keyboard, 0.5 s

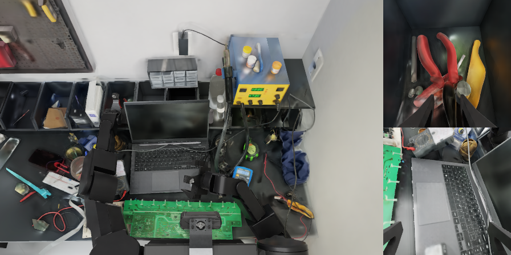R -25 1026 350, -76 54 35, 16 -37 92, 96. L -343 1127 710, 2 75 67, 100 0 -3, 29. Camera 1180, 0 87 49, 100 0 0

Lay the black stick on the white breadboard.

L> d5 r57 s40 i8 z2
